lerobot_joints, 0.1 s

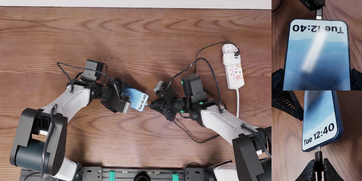R joints 20 90 35 -3 -46 -22, 258 -36 77, 13 79 -61, 85 -40 -35, 8. L joints -14 98 48 -20 46 103, 294 60 75, 8 -74 -67, -80 35 -49, 75. Camera 31 29 910, 33 0 -95, 1 -100 0
{"right_j1.pos": 19.5, "right_j2.pos": 90.1, "right_j3.pos": 35.1, "right_j4.pos": -2.9, "right_j5.pos": -45.5, "right_j6.pos": -22.5, "right_grip.pos": 8, "left_j1.pos": -13.9, "left_j2.pos": 97.7, "left_j3.pos": 48.5, "left_j4.pos": -20.2, "left_j5.pos": 45.8, "left_j6.pos": 102.7, "left_grip.pos": 82}

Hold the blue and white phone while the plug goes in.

{"right_j1.pos": 20.0, "right_j2.pos": 90.9, "right_j3.pos": 35.9, "right_j4.pos": -2.7, "right_j5.pos": -45.9, "right_j6.pos": -22.6, "right_grip.pos": 0, "left_j1.pos": -14.0, "left_j2.pos": 97.7, "left_j3.pos": 48.4, "left_j4.pos": -20.2, "left_j5.pos": 46.2, "left_j6.pos": 102.9, "left_grip.pos": 38}
